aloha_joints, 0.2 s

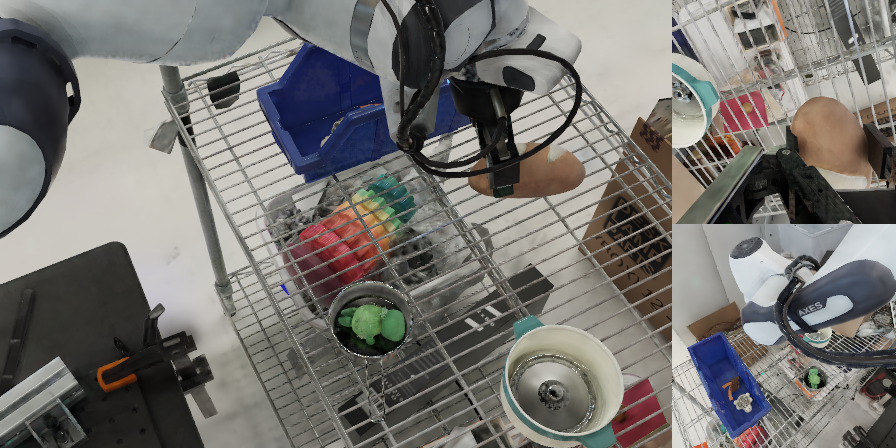R joints 23 46 -9 -82 -10 133 39, 736 168 153, 16 -19 -97, 28 95 -14, 52. Camera 365 -259 904, 20 49 -85, 92 -39 0
[0.407, 0.807, -0.161, -1.438, -0.169, 2.325, 0.684, 0.58]

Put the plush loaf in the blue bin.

[0.415, 0.765, -0.130, -1.450, -0.149, 2.274, 0.655, 0.13]
